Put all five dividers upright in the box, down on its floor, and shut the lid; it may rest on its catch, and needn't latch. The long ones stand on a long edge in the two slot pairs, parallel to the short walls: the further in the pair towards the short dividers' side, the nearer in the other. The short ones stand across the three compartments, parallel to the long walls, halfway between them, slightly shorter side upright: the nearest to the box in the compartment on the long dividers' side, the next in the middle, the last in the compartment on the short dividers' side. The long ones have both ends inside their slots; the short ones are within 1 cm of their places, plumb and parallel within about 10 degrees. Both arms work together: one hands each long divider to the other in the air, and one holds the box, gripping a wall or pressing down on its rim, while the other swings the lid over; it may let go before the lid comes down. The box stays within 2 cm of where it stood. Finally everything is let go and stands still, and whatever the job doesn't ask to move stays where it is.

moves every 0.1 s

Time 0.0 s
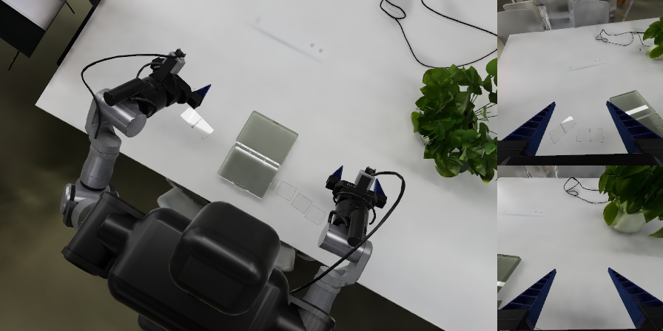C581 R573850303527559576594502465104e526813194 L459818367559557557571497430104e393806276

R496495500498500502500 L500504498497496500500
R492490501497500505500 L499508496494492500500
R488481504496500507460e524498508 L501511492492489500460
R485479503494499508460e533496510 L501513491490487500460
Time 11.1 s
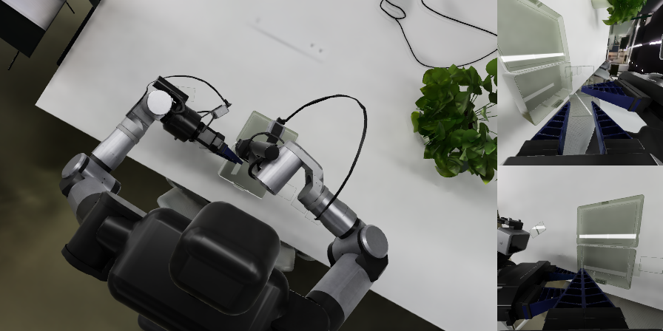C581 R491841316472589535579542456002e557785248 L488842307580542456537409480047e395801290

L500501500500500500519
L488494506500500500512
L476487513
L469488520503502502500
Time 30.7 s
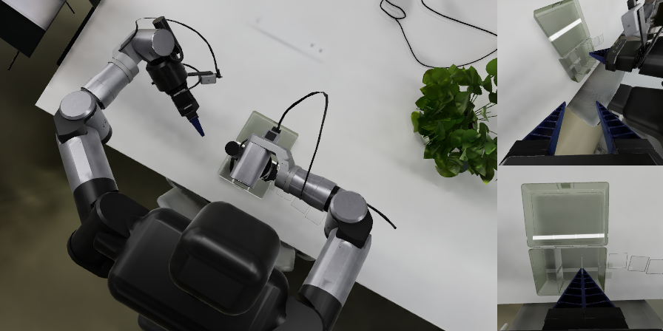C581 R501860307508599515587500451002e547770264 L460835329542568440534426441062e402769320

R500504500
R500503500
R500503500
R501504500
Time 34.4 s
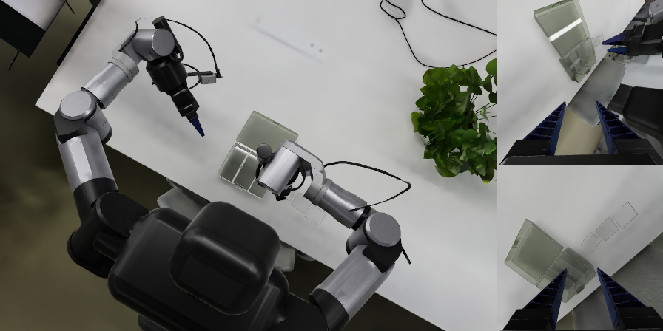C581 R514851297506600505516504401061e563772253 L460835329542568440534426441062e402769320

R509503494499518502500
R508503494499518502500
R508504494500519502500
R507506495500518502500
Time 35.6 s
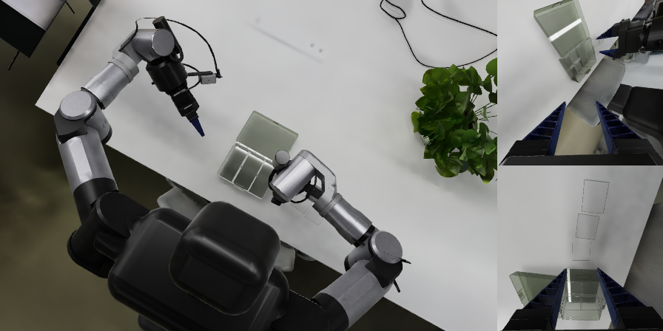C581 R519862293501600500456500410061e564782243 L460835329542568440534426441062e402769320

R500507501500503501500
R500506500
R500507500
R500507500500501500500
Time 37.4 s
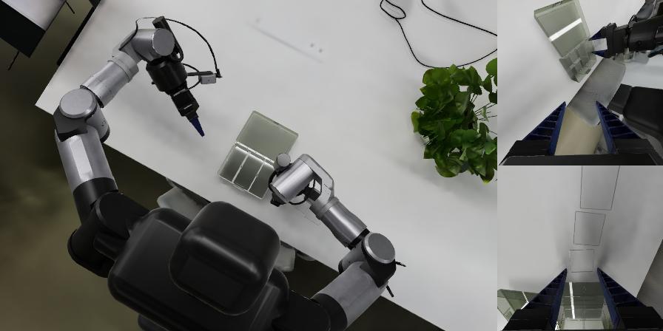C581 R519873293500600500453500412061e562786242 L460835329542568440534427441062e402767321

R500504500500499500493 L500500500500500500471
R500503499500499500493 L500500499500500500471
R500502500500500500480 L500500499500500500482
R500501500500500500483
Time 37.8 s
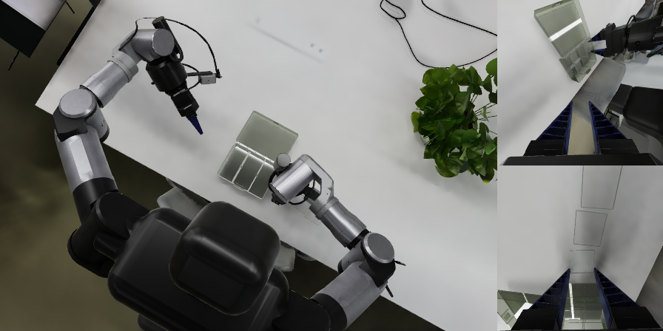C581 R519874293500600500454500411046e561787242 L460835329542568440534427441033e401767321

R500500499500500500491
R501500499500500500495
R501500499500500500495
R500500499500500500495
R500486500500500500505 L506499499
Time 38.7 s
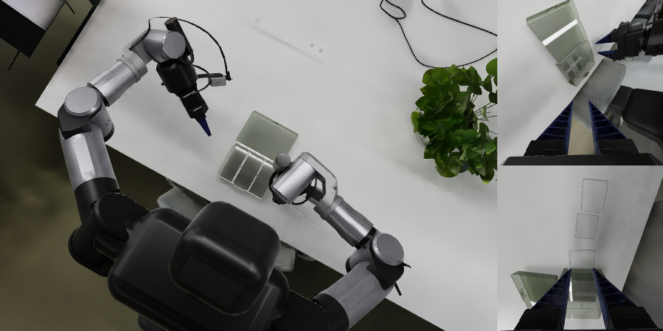C581 R518860293500600502456502410044e566782242 L466834327540569440533428439033e405767322

R494473506509493499500e506498495 L519498495501503501500
R491481509514489499500 L523498494501504502500
R489487506515487500500 L525498493501504502500
R489489506514487500500 L523498494501503501500
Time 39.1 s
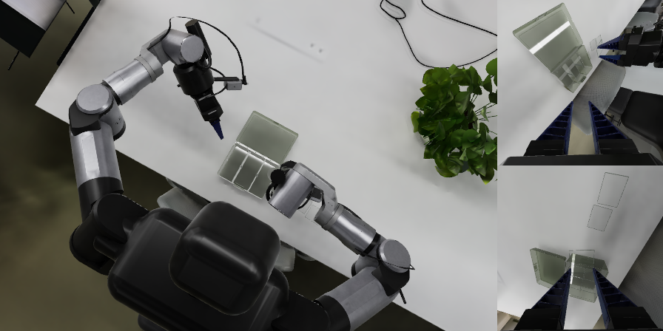C581 R516852297500598521469520407044e569781238 L476833325535571439531430436033e412767323

R489491505514487499500 L523498495502503501500e519495504
R489491506515487499500 L524498495502503502500e521494504
R489492505514487499500 L524498494501504502500
R489492505514487499500 L524498494501503502500
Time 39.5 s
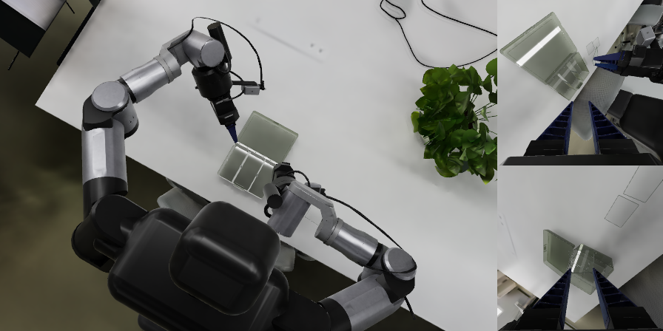C581 R512849300496591541487540409044e572782233 L485832322531573439529431433033e420766325

R489492506514487499500e505505481 L523498495502503502500
R489493505514487500500e505506480 L523498495502503502500
R489492505514487500500 L524498495501503502500
R491492505514487499500 L523498495501503502500
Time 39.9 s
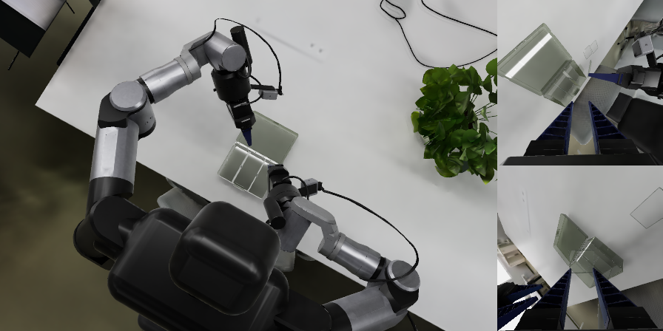C581 R508846303488581558505559419044e574783225 L495831320526575439527434430033e431765325

R490492505514488499500 L523498495502503501500
R490493505514488499500 L523499494502503502500
R490494504512489500500 L521504491501502502500
R493495503510491500500 L519508489501502501500
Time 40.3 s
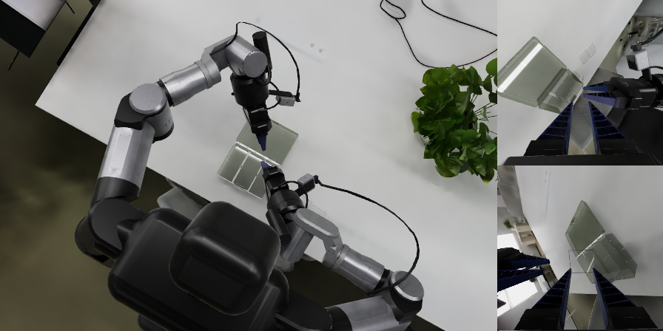C581 R504842305478568570518573434044e576783219 L504832316522576439525436428033e440765323

R497497503507494499500 L511515489
R498499501504496499500 L507516488
R499499501502498500500 L502514490
R500499501 L502511490
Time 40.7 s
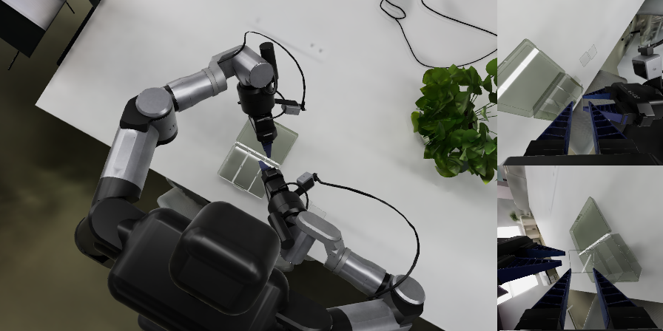C581 R503842306475565572521576439044e576783217 L507837312522577440525436427033e443767321

Re499503496 L501510492
Re498503496 L501509492
L501508494
L501506495
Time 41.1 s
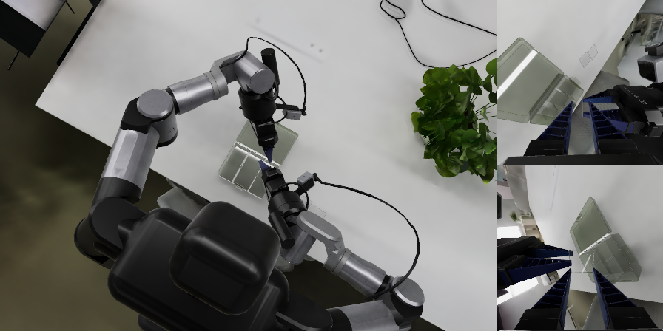C581 R503842306475564572521576439044e576783216 L508840310522577440525436427033e442769321

L500506496
L500506495
L500506495
L501505496
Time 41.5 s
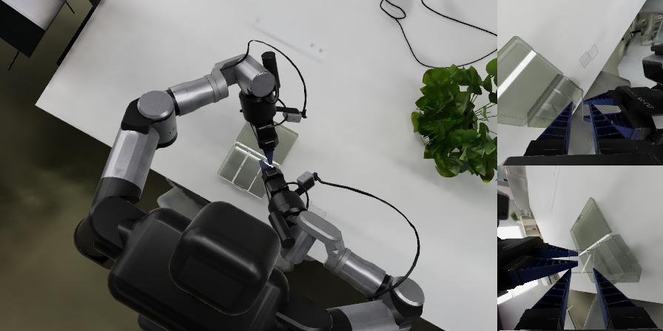C581 R503842306475564572521577439044e576783216 L508842308522577440525436427033e442770320

L500503498
L499502499
L499502500
L499502500
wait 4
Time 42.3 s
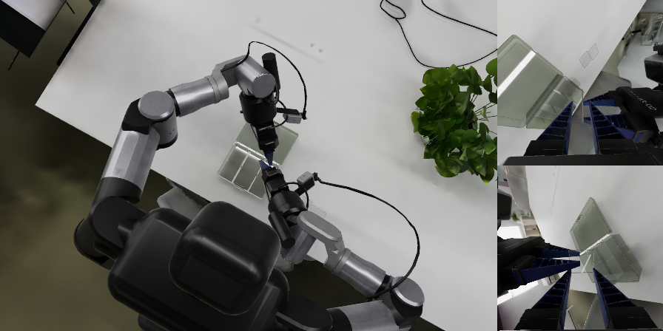C581 R503842306475564572521576439044e576784216 L508842308522577440525436427033e443770320

L500499498
L501498497
L501498498500500500468
L500499500500500500468
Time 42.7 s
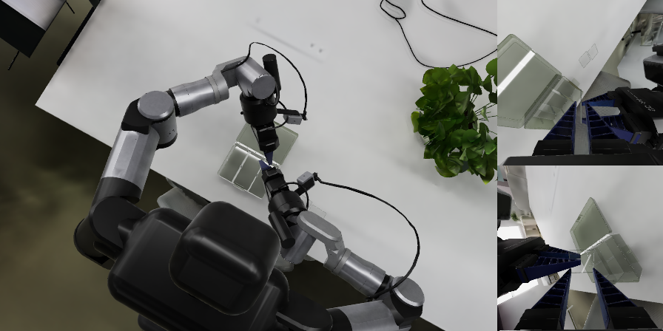C581 R503842306475564572521576439044e576784216 L509842307522577440526436428010e442770320

L500499500500500500482
hold
R500500500500500500518
R500500500500500500518
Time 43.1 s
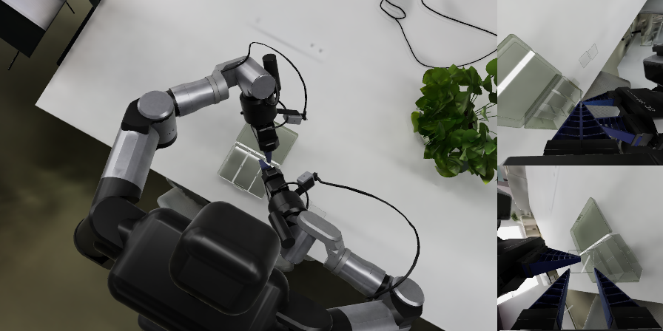C581 R503842306475564572521577439055e576783216 L509842307522577440526436428001e442770320

R504491489500500500512
R507482479
R512482473496504501500 L497501500503504500500
R516486471491509502500 L493501501506507501500
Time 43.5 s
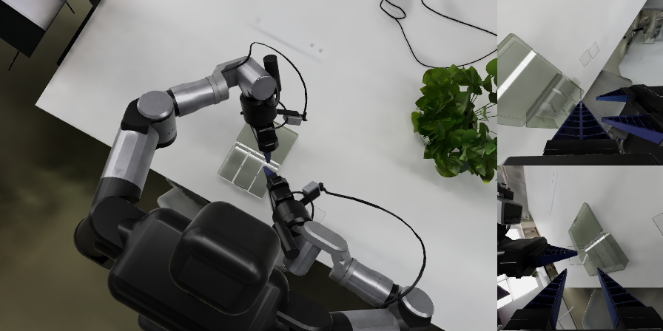C581 R507837298478568570518573434061e579779212 L508842307519579441524438425001e442770321

R516497480488512502500 L489502501509511501500
R513506489488512502500 L487502501511513501500
R513510495487513501500e494509509 L486502501511514501500
R513512496487514501500e493510511 L486502501512514501500
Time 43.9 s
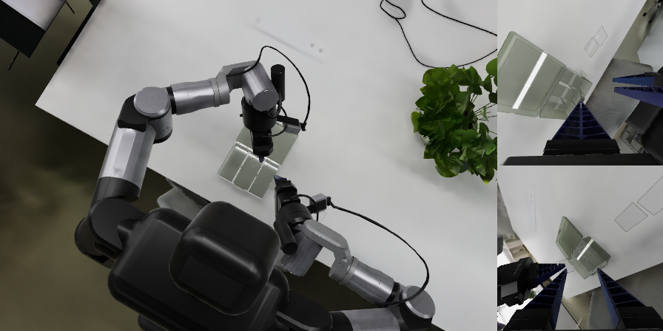C581 R513840292488580559502559419061e579779213 L502843308508587452510451414001e440766322

R513513497487514502500 L486503501512515501500
R514514496487513502500 L486502500511515501500
R515512497487514501500 L486502501511515501500
R514513497487514501500 L486503501512514501500
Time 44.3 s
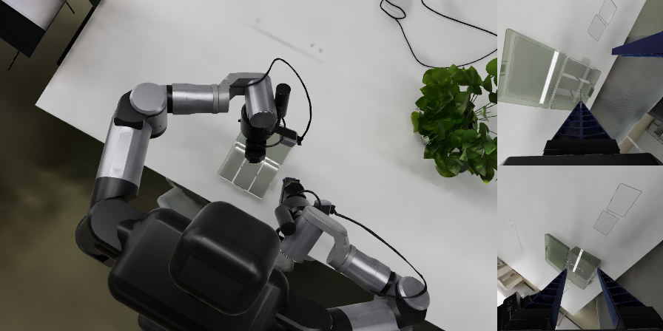C581 R518846289496590543483541411061e577781218 L496845309498594466492466406001e438763324

R514513498487514502500 L487503500512514501500
R515513497487514502500 L486502500511515501500
R515513497487514501500e492507510 L486502501511515501500
R514513497487514501500e491508510 L486502501512514501500e495500501
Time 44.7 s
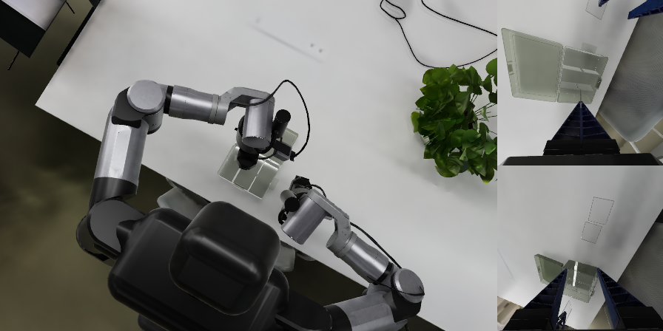C581 R524852287500597524464523409061e575783223 L490846310491598484473483405001e437761325

R514515496487514502500 L486502500512514501500e496501501
R515516496486514502500 L486503498511514501500
R513519497489512501500 L488508500509512501500
R510519499492509500500 L491510500507509501500
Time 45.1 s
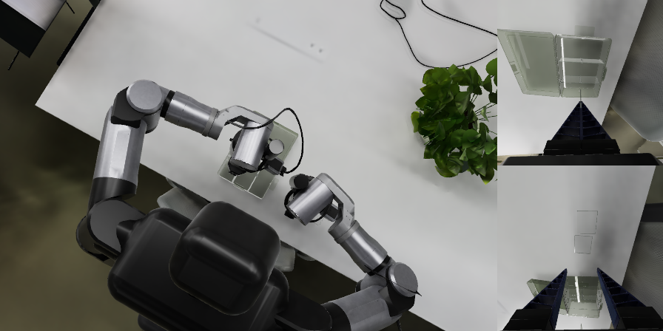C581 R529859285501600507448506415061e572785227 L485848311489599501457496410001e436761325

R506518498494507501500 L493510500505507501500
R505515498495505501500 L494509498504506501500
R503508499497503500500 L497505499502503500500
R501507500 L499506498
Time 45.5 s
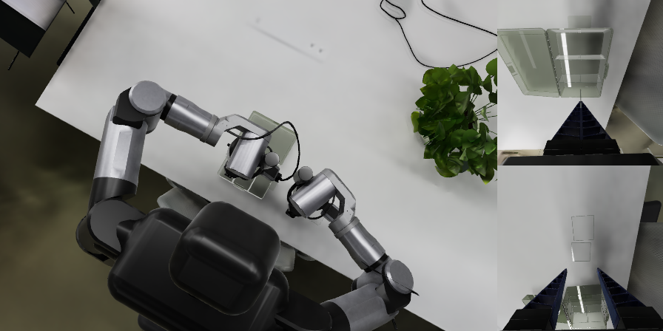C581 R530864284500600501443501418061e570787228 L484851311489599506452500412001e436762325

R500507500 L500508500
R500508500 L499508499
R500506500 L500505500
R500503501 L500506500
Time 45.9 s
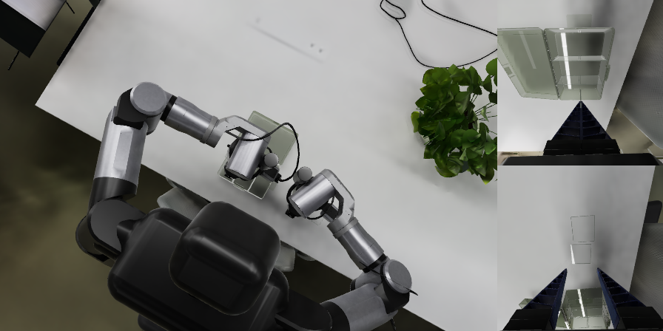C581 R530866284500600501443501418061e570787228 L484853311489599506452500412001e436763324

L500507500
L500506500
L500504500
L500504500
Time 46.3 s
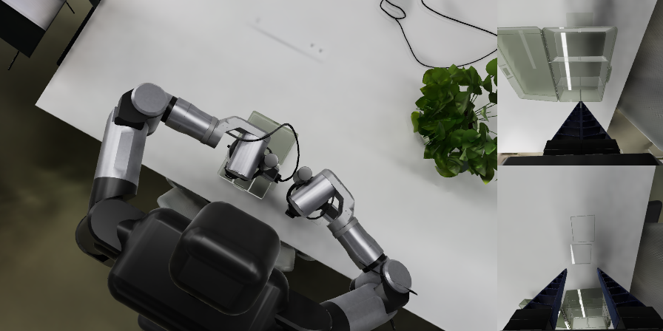C581 R530866284500600501443501418061e570788228 L483855311489599506452500412001e436764324

L500504500
L500502500
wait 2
R500501500 L500502501
L500502501
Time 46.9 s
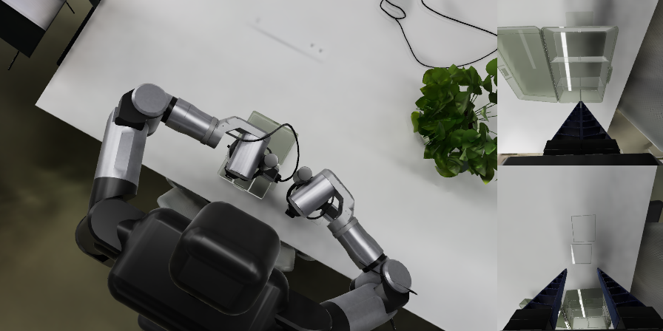C581 R530866284500600501443501418061e569788228 L483855311489599506452500412001e436764324

R500502499 L500503501
R500503500 L500504500
R500503499 L500505500
R500503499 L500504500
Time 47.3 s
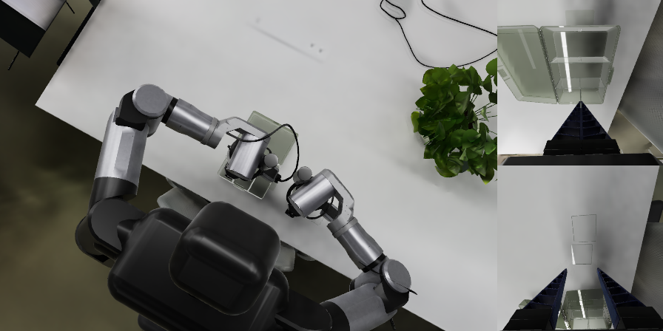C581 R530867285500600501443501418061e569788228 L483857311489599506452500412001e436765324

R500503499 L500503500
R500503499 L501503500
R500504499499501500500 L502503499
R500504499 L502503499
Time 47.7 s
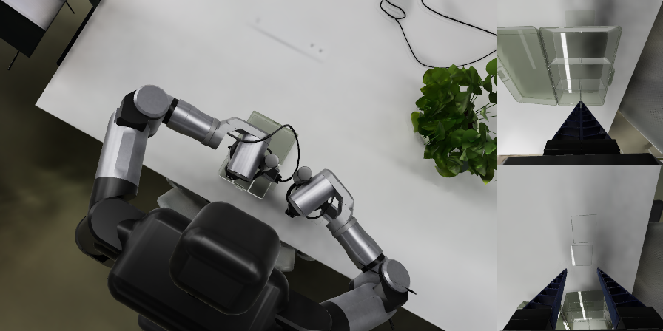C581 R530868285500600501443501418061e569788228 L484858311489599506452500412001e437766323

R500503499 L501503499
R500503500 L501503499
R500503500 L501503499
R500503499 L501503500
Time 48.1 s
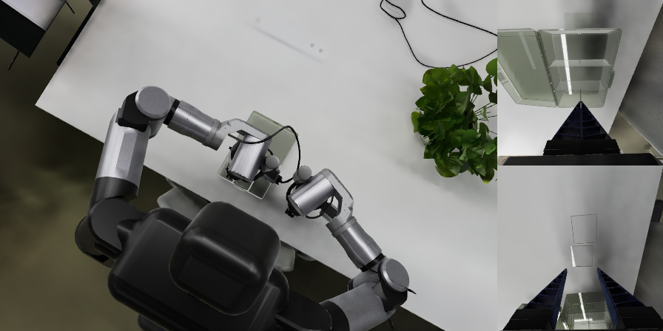C581 R531869285501600500442501418061e569788228 L484858310489599506452500412001e437766323

R500503499 L499504501499500498500
R500503499 L499505501498500496500
R500503499 L497505501497500495500
R500503499 L498505500496501494500
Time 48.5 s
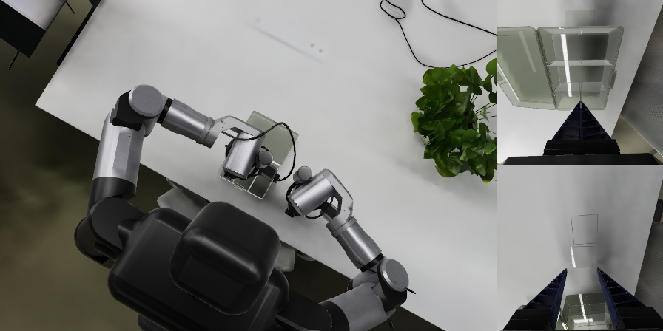C581 R531870285501600500442501418061e568789228 L484861311494600503452500413001e433767324

R500503499 L498504500497500494500
R500503499 L499504500497500495500
R500503499 L500503500498500497500
R500503499 L500503500
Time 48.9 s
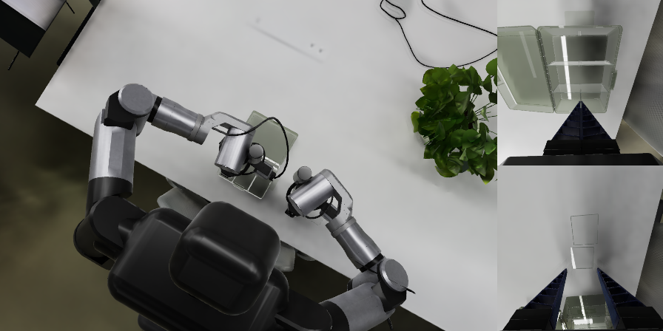C581 R531871285501600500442501418061e568789228 L483862311500600500451500413001e427767324

R500503499 L501503500
R500503499 L500503500
R500502499 L500505500
R500502499 L500507500
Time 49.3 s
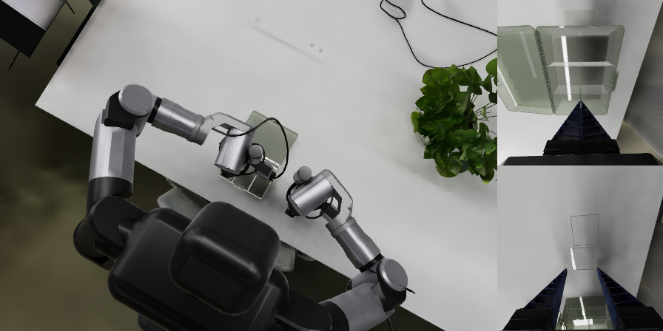C581 R531871285501600500442501418061e568789228 L483863311500600500452500413001e427768324

R499502499 L500506500
R499502499 L500506500
L500507500
R500502500 L499507500
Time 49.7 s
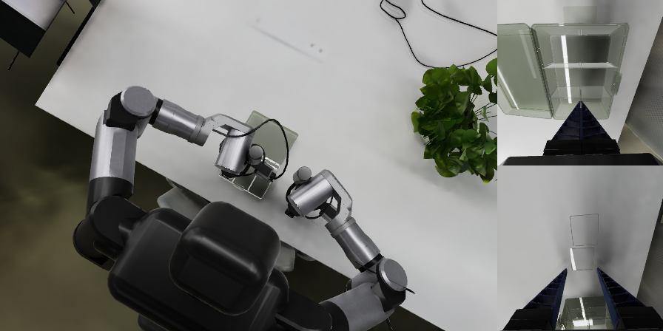C581 R531872285500600500442501418061e568789228 L483866311500600500452500412001e428769324

L499507500
R500502499 L500507500
L500505500
R500502499 L500504501
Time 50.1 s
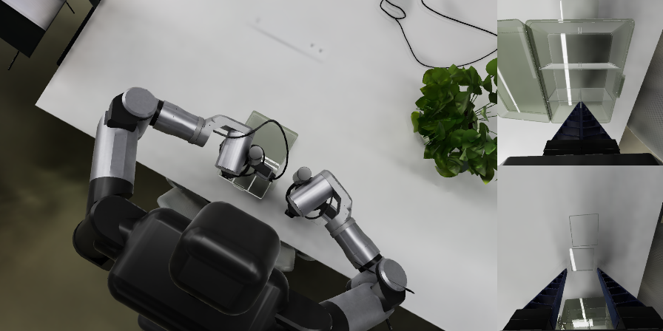C581 R531872285500600500442501418061e568790228 L483868311500600500452500412001e428770323

L500503500
hold
hold
hold
R500502500
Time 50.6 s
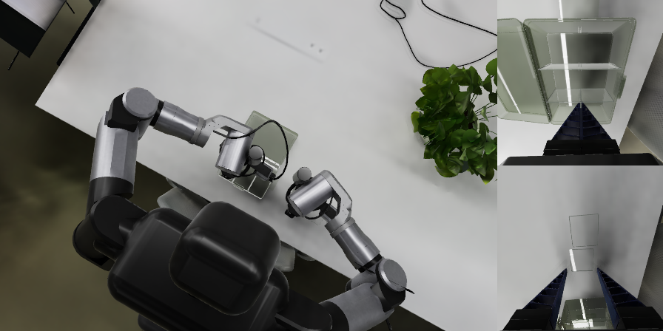C581 R531873284500600500442501418061e568790228 L483868311500600500451500413001e428770323

R500503500
R500503500500500501493 L500500500500500499532
R500503500500500501493 L500500500500500499532
R501502500500500500480 L499500500499500500522
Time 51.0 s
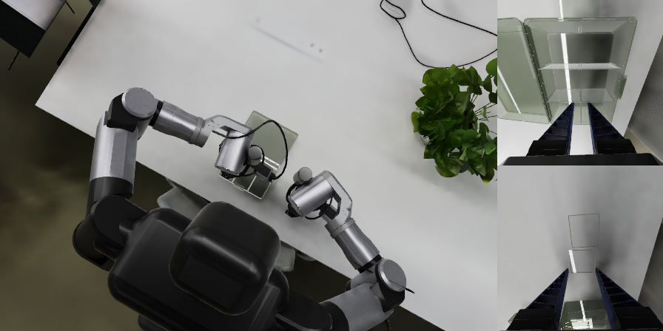C581 R530874284500600500443500418052e567790227 L483869311501600500451500413030e428770323

R501501500500500500484
R500500500500500500491
R500500500500500500495
R500500500500500500495
R500500500500500500495
R500486500500500500506 L500487500
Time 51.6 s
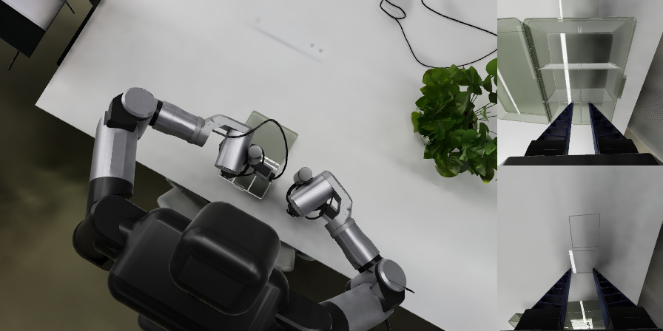C581 R530873284500600500443500418044e568790227 L483868311501600499452499413032e427770323

R500472500 L500474500
R496459508506495499500 L506462502498497500500
R490454511511490498500 L508458502495494500500
R486463512513487498500 L512465504492490500500
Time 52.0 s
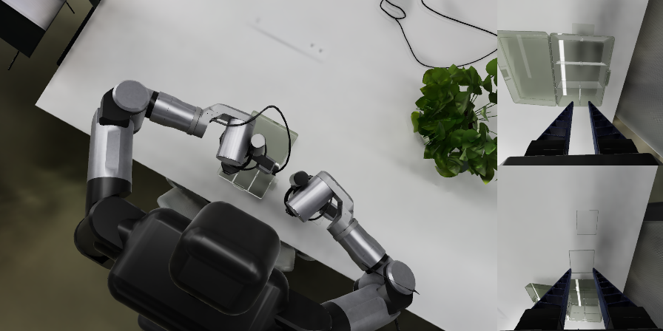C581 R528858287501600509450508414044e571786227 L485854311500600493457494410032e427763325

R485474513514486498500 L513476504490488501500
R484483512514486499500 L514484506490487501500
R483487511514486499500e501504491 L514486506490487501500e506504499
R484491510513486498500e499506489 L513487506489487501500e506505498
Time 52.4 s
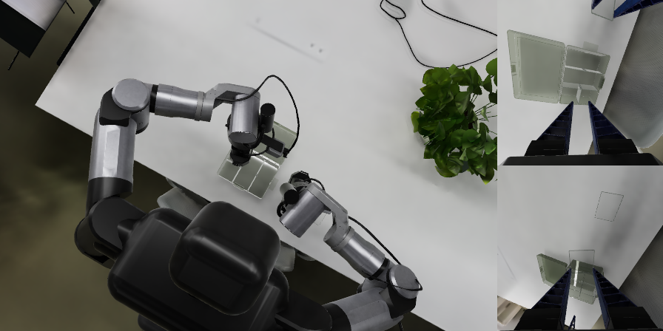C581 R522851292500596529469528409044e573785224 L490847312501597478474479406032e429762325

R483492510513486498500 L513488504488486501500
R483492510514486499500 L512488505489486501500
R484493509514486499500 L513488505489487501500
R484493509513486498500 L513487505489487501500
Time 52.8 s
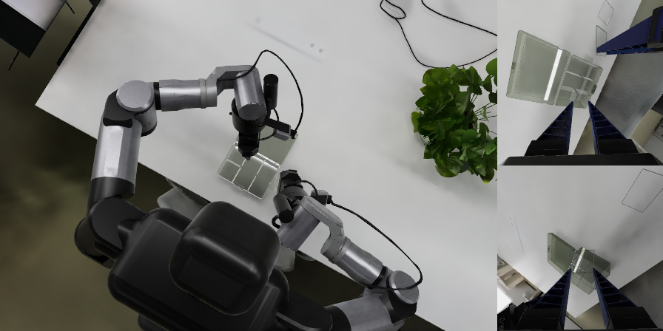C581 R515848297494588548488547413044e573786220 L495842313505592462493462408032e433763325

R483493509513486498500 L513487505489487501500
R484493509513487499500 L513487505489487501500
R485494508513487499500 L513487505489487501500
R485494509513486498500 L513488504489486501500
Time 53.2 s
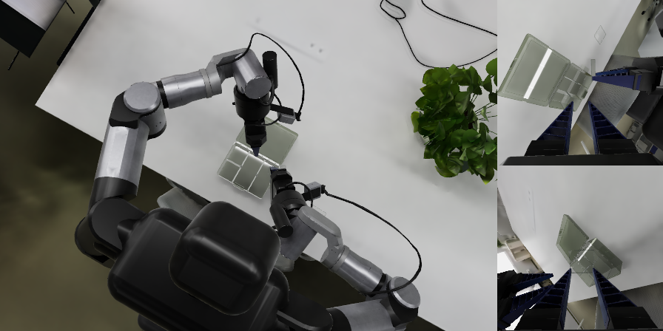C581 R509845302485577562506564423044e574786216 L500836314512585449510448415032e437764324

R484494509513486498500 L514488504489486501500
R487495509512489498500e498505490 L515493500489487501500
R490496507510491499500e498505490 L516497497489487501500
R493497505507494500500 L511507491493492501500
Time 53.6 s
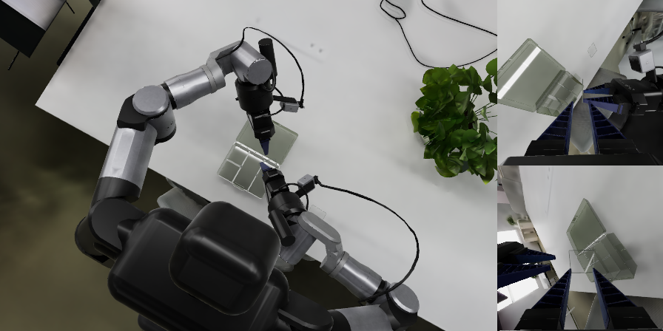C581 R503842305476566571518575436044e574787213 L506834314521577440525436427032e442766322

R497498504504496499500 L505514489498498501500
R498500502502497499500 L503513489
L503511490
L502510492
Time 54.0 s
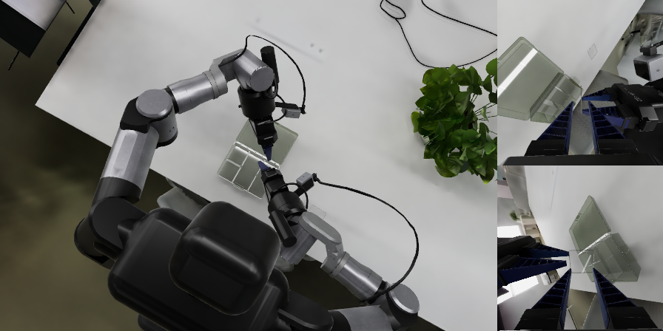C581 R502842306474564572521577439044e574787213 L507839310521577440525436428032e442769321

L501508492
L501506494
L501505495
L501506495
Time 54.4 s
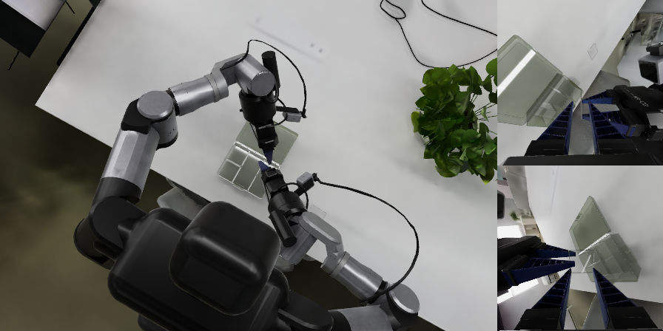C581 R502842306474564572521577439044e574787213 L508841308521577440525436428032e442770320

L501506495
L501506494
L500504495
L499503497
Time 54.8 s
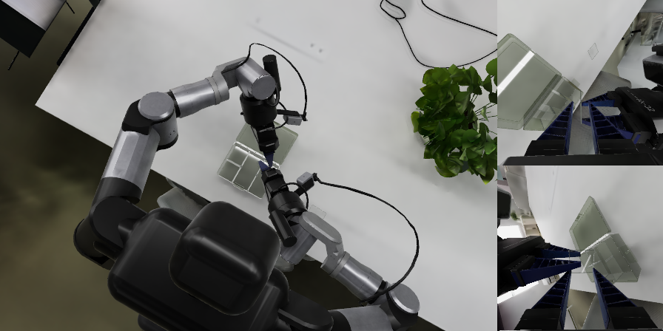C581 R502842306474564572521577439044e574787213 L508843307521577439525436428032e443771320

hold
hold
hold
L500501500500500500469
L500501500500500500469
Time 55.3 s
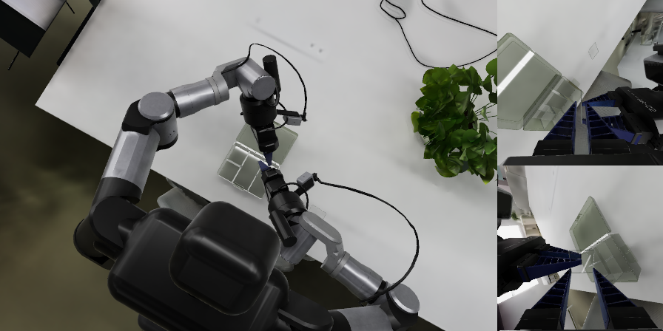C581 R502842306474564572521577439044e574787213 L508843307521577439525436428010e442771320

L500500499500500500482
hold
R500499500500500500519
R500499500500500500518
